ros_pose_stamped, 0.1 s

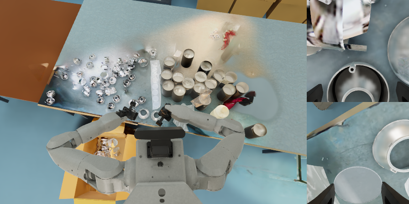R 384 -70 88, -1 0 -100, 62 79 -1, 53. L 445 203 25, 35 -23 -91, -52 -85 1, 83. Camera 57 16 1399, 33 0 -94, -3 -100 -2
right_pose: {position: {x: 0.3843, y: -0.0703, z: 0.0881}, orientation: {x: -0.326, y: -0.946, z: 0.003, w: 0.005}}
right_gripper: {position: 0.0533}
left_pose: {position: {x: 0.4447, y: 0.2033, z: 0.0250}, orientation: {x: 0.941, y: -0.262, z: 0.206, w: 0.062}}
left_gripper: {position: 0.0828}

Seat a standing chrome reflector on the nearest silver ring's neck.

right_pose: {position: {x: 0.3981, y: -0.0403, z: 0.0901}, orientation: {x: -0.299, y: -0.954, z: 0.004, w: 0.003}}
right_gripper: {position: 0.0499}
left_pose: {position: {x: 0.4454, y: 0.2019, z: 0.0268}, orientation: {x: 0.941, y: -0.262, z: 0.203, w: 0.061}}
left_gripper: {position: 0.0827}
